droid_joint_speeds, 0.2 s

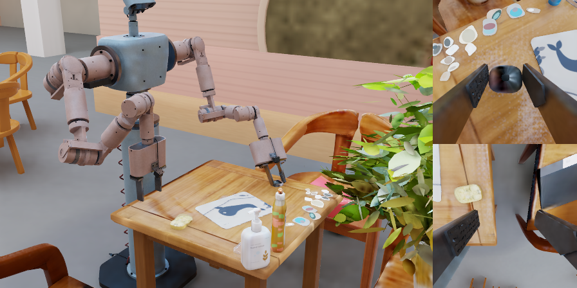R joints -54 66 89 -103 31 139 10, 416 -408 183, -2 1 -100, -1 -100 -1, 82. L joints -112 -98 122 -80 -3 63 -3, 630 151 66, 55 -34 -77, -53 -85 0, 49. Camera 1412 -1486 888, -52 78 -34, 83 56 0

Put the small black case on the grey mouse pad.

[0.00, 0.00, 0.00, 0.00, 0.00, 0.00, 0.00, 0.00, -0.04, -0.03, 0.51, 0.05, -0.22, -0.08, -0.03, 0.56]
